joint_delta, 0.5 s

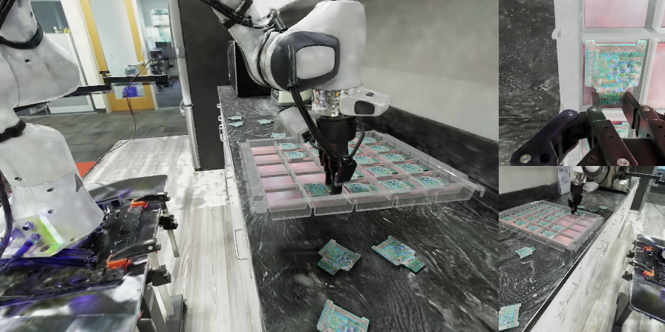R joints -37 27 27 -118 -21 146 8, 605 -105 35, 9 -2 -100, 9 100 -1, 29. Camera 334 -521 324, 17 88 -45, 98 -21 -3

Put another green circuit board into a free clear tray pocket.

R506517496511479511510476
